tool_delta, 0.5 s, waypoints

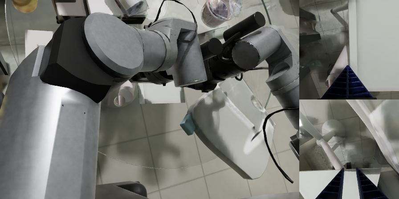R 394 708 243, -7 100 -1, 9 0 -100, 29. L 231 707 230, -3 99 14, 100 2 9, 0. Camera 720, 35 91 22, 93 -36 0

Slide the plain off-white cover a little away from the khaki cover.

R499494500501499499499 L503505499499500500500
